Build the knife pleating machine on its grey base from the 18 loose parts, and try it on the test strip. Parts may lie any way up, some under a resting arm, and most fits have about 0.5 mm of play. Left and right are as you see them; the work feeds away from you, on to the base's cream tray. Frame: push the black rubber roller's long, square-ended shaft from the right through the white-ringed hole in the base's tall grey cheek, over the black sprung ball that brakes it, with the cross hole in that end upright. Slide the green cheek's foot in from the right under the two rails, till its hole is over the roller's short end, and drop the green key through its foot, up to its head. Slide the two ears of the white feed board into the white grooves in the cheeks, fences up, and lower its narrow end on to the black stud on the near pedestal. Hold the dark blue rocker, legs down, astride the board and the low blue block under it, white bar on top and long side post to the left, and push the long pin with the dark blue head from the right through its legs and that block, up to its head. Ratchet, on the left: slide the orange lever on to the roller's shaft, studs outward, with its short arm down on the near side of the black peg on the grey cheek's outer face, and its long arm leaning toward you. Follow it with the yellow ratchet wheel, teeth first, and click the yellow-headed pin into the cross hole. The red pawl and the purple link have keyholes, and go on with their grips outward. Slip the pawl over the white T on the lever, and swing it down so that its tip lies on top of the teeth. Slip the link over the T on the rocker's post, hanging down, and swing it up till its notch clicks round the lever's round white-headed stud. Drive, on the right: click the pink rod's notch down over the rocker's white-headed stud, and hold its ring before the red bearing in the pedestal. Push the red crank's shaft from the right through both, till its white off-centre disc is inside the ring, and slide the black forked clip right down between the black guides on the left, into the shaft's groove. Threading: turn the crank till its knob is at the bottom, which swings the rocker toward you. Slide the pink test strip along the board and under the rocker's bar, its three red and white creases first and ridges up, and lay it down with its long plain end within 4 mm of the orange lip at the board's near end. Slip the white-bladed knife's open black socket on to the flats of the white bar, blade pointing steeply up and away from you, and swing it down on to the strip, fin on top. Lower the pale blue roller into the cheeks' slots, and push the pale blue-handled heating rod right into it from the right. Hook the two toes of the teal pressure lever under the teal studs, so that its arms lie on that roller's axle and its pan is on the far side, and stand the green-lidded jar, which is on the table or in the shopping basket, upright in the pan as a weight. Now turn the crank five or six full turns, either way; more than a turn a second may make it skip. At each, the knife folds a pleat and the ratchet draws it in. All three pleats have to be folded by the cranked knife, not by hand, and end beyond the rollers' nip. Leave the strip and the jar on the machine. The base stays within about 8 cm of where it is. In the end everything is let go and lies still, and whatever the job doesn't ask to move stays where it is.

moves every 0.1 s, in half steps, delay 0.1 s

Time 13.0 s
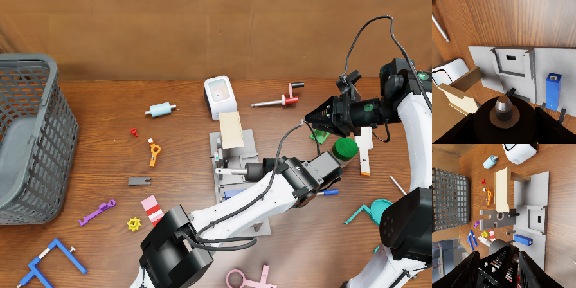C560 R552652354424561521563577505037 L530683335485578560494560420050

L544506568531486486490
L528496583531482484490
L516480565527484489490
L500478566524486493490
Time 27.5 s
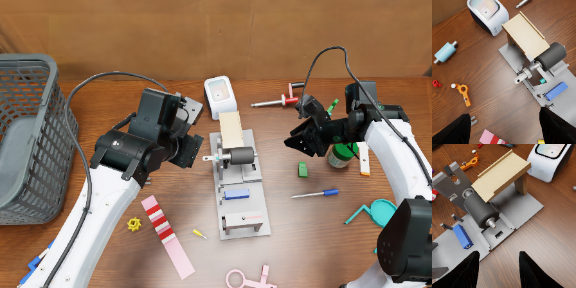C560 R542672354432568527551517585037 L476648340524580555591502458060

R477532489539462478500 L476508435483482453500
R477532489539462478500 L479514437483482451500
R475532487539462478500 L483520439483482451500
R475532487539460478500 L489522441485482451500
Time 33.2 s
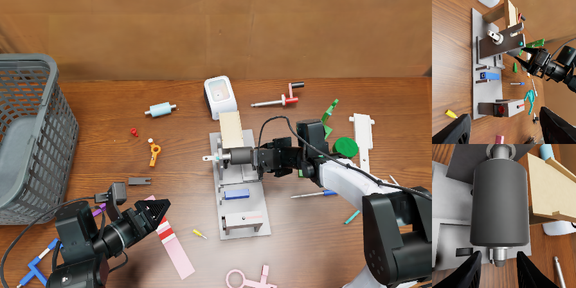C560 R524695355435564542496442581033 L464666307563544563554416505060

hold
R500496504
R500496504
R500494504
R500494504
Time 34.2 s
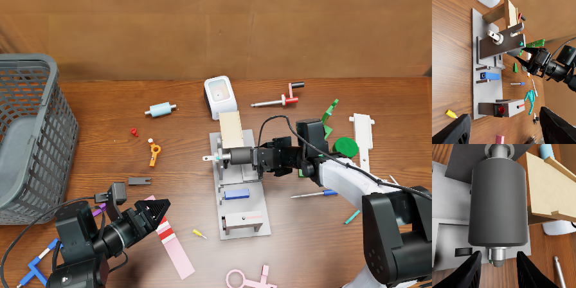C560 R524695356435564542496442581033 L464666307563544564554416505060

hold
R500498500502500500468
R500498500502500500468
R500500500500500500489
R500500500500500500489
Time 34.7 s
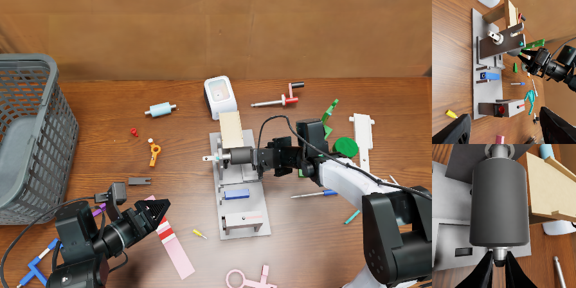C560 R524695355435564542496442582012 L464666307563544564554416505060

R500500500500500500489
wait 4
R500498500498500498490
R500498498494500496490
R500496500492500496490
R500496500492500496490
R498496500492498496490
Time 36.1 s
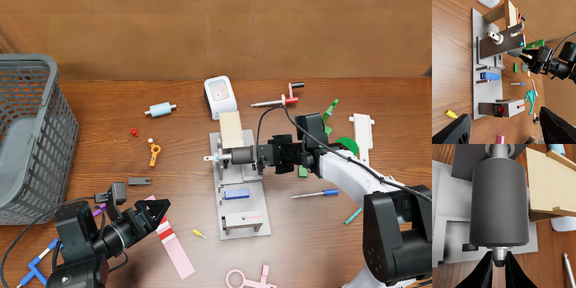C560 R525695355439571535495452587012 L464666307563544564554416505060

R496496502492498498490
R498498502492498498490
R500498504490498499490
R500498504490498501490
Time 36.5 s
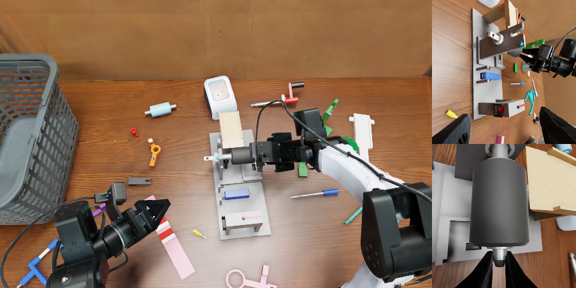C560 R525694355440574531494458590012 L464666307563544564554416505060

R500498504490498501490
R500498504490498501490
R500498504490498501490
R500500504490498501490
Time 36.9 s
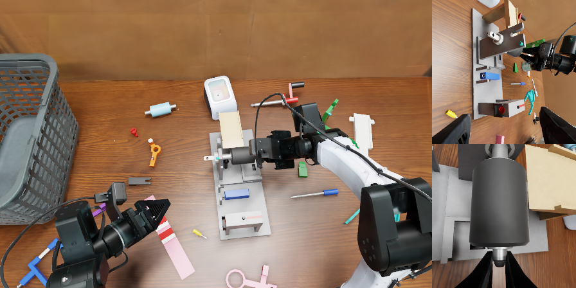C560 R525694354441577525494464593012 L464666307563544564554416505060

R500500504488498503490
R500500504488498503490
R500500504488500503490
R500498502488500503490
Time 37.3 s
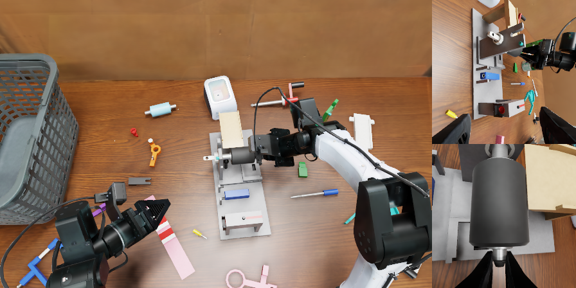C560 R525694354442579519493472596012 L464666307563544564554416505060

R500498502488500503490
R500498502488498503490
R500500502488498503490
R500500502488498503490
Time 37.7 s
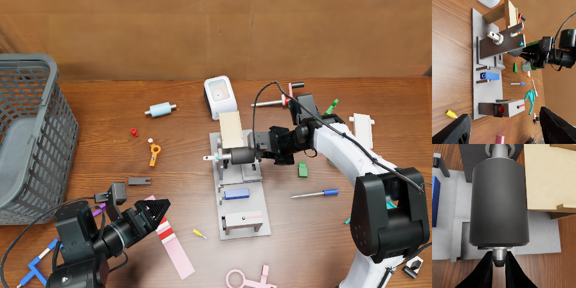C560 R525694354443581514493479597012 L464666307563544564554416505060

R500500502488498503490
R500500502488498503490
R500500502488498503490
R500500502488498505490
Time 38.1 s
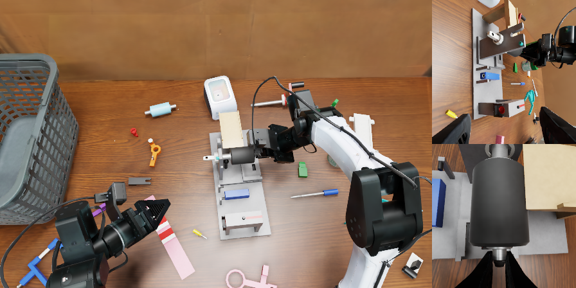C560 R525694354443582508493486599012 L464666307563544564554416505060

R498500502488498505490
R498500500488498505490
R500500500486500505490
R500500502486500505490
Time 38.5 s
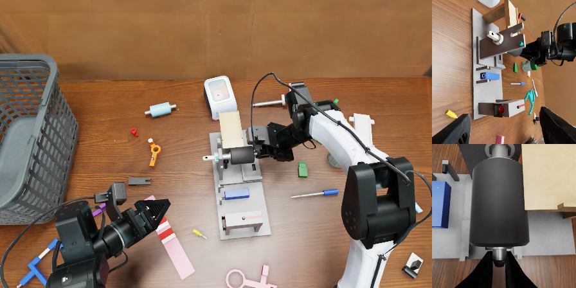C560 R525694354444583502493493600012 L464666307563544564554416505060

R500500502486500505490
R500498502488500505490
R500498502488500505490
R500498502488500505490
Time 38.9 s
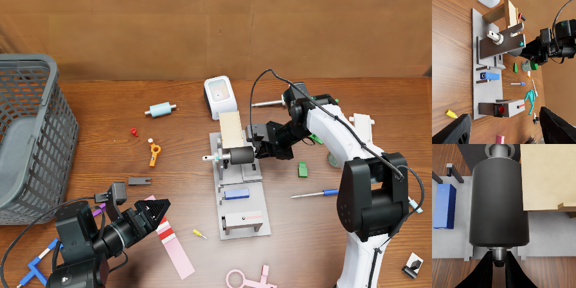C560 R525694354445583496493501600012 L464666307563544564554416505060

R500500502486500505490
R500500502486500505490
R500500502486500505490
R494500502488500505490
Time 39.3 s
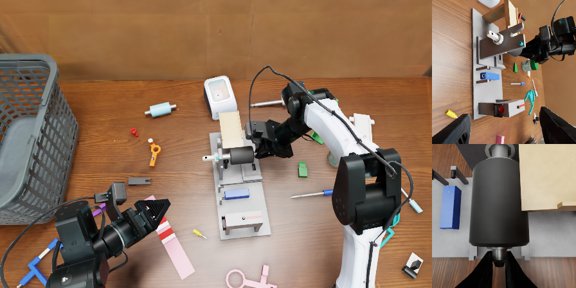C560 R525694353445583489493509599012 L464666307563544564554416505060

R488500501488498505490
R488500501490498505490
R492500502494500506490
R492500502498500506490
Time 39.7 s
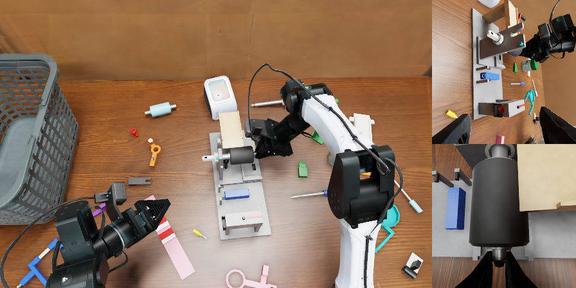C560 R524694353446583485493514599012 L464666307563544564554416505060

R494500500
R494500500
R494500500
R494500500
R496498500
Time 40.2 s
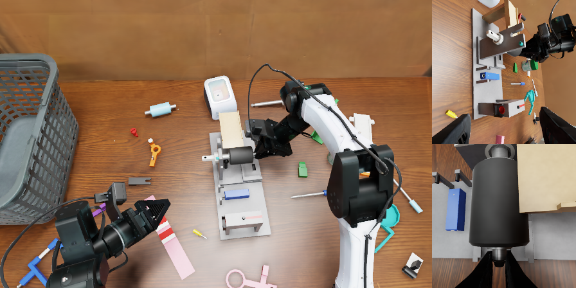C560 R524695353445582484493515599012 L464666307563544564554416505060

R498496500
R498496500
R498496502
R498496502
R498496502
R498496502
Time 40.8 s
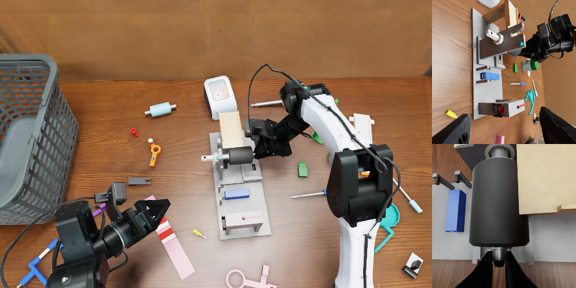C560 R524695353444582484493515599012 L464666307563544564554416505060

R498496502
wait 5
R482494497500498504490
R466490492498496506490
R453488488499494510490
R449488487497494510490
R449488485495496512490
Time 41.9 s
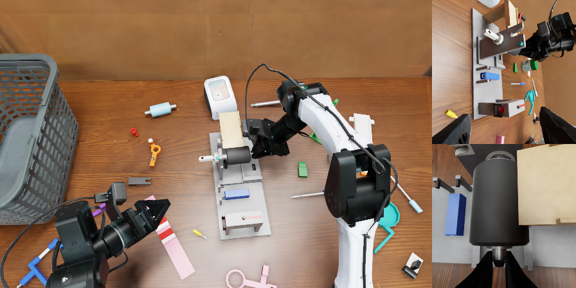C560 R522694353444581483491514599012 L464666307563544564554416505060

R449488485497496512490
R443486483497494512490
R437486481497494514490
R433484480497492516490
R427484480497492516490
R421482478495492516490
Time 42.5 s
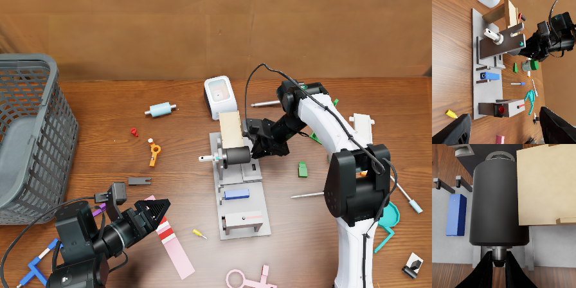C560 R521694353445581483492515599012 L464666307563544564554416505060

R421482478495490518490
R433482480497492518490
R439482481497492518490
R439482479497492518490
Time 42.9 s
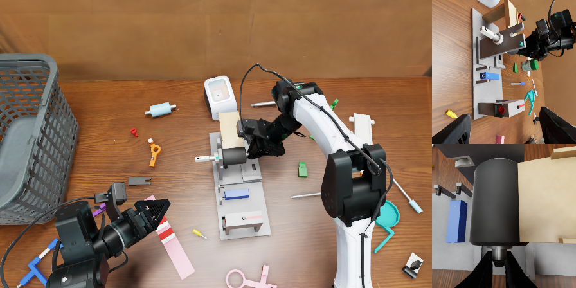C560 R519694353445581482491516598012 L464666307563544564554416505060

R439482481497492518490
R439482481497492518490
R439482481497492518490
R439482481497492518490
R439482481497492518490
R453486484499494514490
R465488490499496512490
R474488491501496510490
R480490493500498508490
R486492495500498506490
R490492497
R496494500502500504490
R500494502
R506494502502502500490
R506494504
R504496502
R502494502
R502494502
R502494502
R502494502
R502494502
R502496500
R502496500
R502496500
R502496500
R502496500
R502496500
R502496500502500500516
R502496500502500500516
R502496498500500500513
R508506492
R510514491496500494500
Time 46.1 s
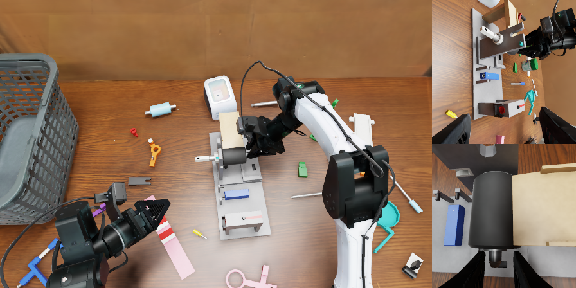C560 R518692354442580485491512599026 L464666307563544564554416505060

R508516494496500494500
R508516494496500494500
R508512496498500494500
R508512496
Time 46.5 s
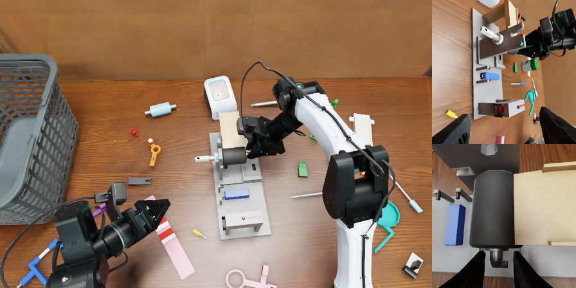C560 R519692354443580485491513599026 L464666307563544564554416505060

R506510496
R502506498
hold
hold
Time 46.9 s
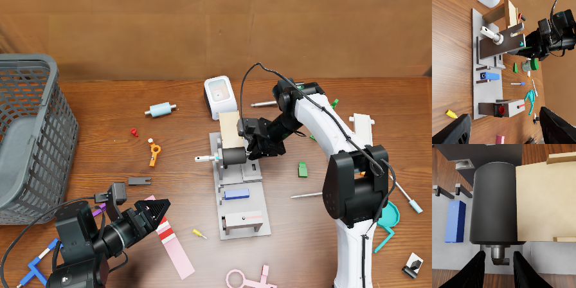C560 R519693354444581484491513599026 L464666307563544564554416505060

hold
R512484503498500500540
R526468507500500500540
R533452520506500502539
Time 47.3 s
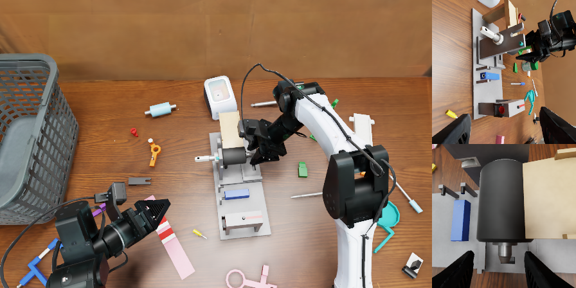C560 R521692351445581480493519598065 L464666307563544564554416505060

R532446532512498503521
R541456546514506503510
R551472559514516503500
R559486559510522501500
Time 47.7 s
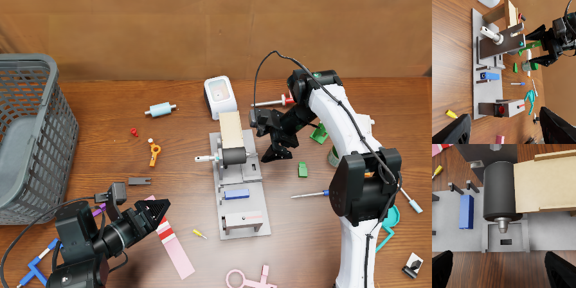C560 R529683356443581487497514599085 L464666307563544564554416505060

R563488559508526502500
R563490559508528502500
R561492555506530504500
R565490557506530504500
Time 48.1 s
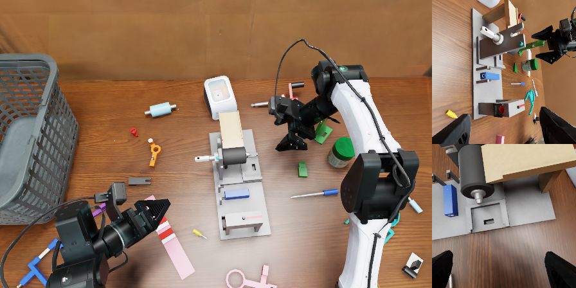C560 R541681363442582499512510599085 L464666307563544564554416505060

R567484554506532504500
R565482553508530504500
R567484549506530506500
R569482546508530506500
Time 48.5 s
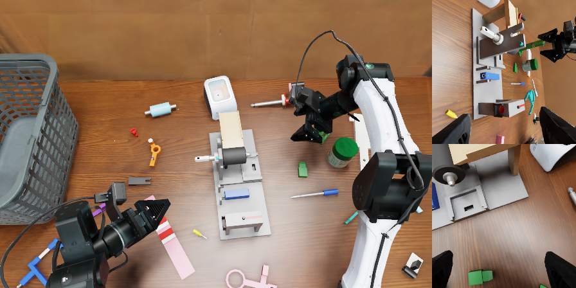C560 R553678369443582510528507596085 L464666307563544564554416505060

R569480548508530506500
R570480542508530506500
R572476542510530505500
R570480538508528506500
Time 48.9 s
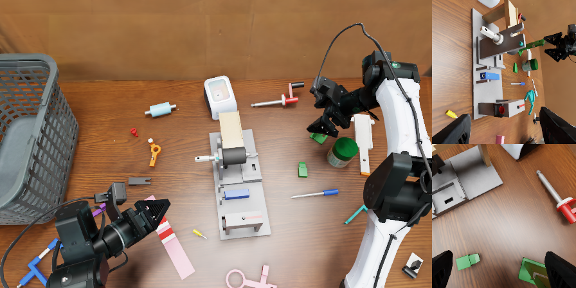C560 R566676374446581523543503590085 L464666307563544564554416505060

R574478534508528508500
R570480534510528505500
R564488531508524506500
R547490524506520506500
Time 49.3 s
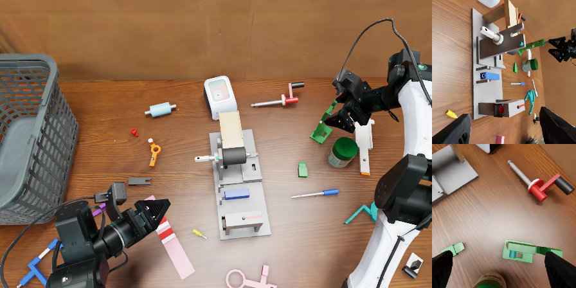C560 R579673378450580534556501583085 L464666307563544564554416505060

R531502520506514506500
R521512519506510506500
R513520509502508506500
R510516505502506506500
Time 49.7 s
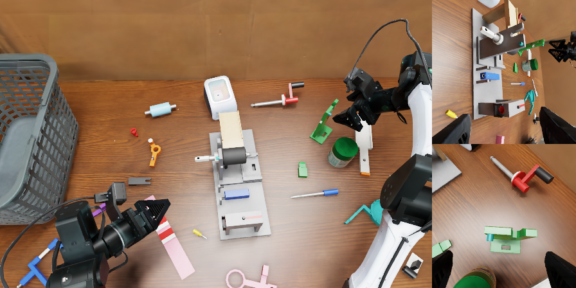C560 R585676380452579538561499579085 L464666307563544564554416505060

R508506506504506506500
R508500508504504506500
R506496506504504504500
R506494508506504504500
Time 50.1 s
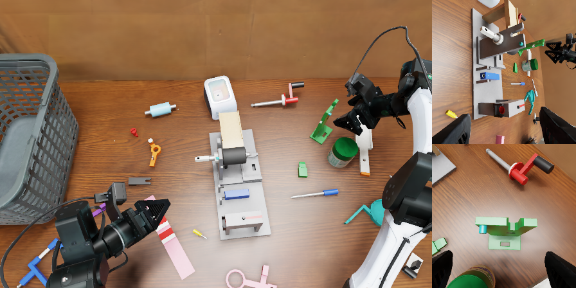C560 R587679380452579539563500578085 L464666307563544564554416505060

R504498508506504504500
R502492506506504504500
R500484506506502504500
R498478506506502504500
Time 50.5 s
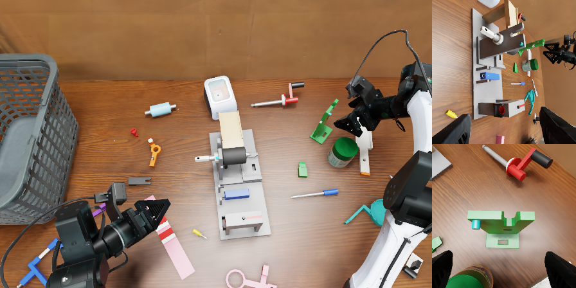C560 R588682380452579539564501577085 L464666307563544564554416505060

R496474506508500504500
R496474506508500504500
R496474506508500504500
R498478506506500502500
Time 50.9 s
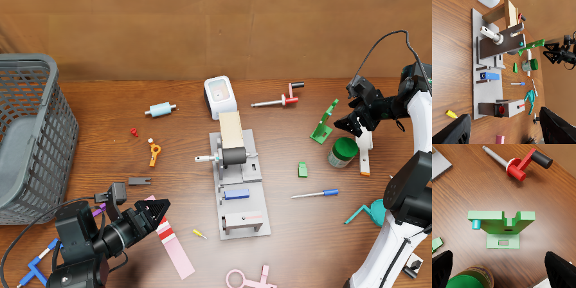C560 R587681380451578540564501577085 L464666307563544564554416505060

R498482504
R500490504
R500492504
R500492504
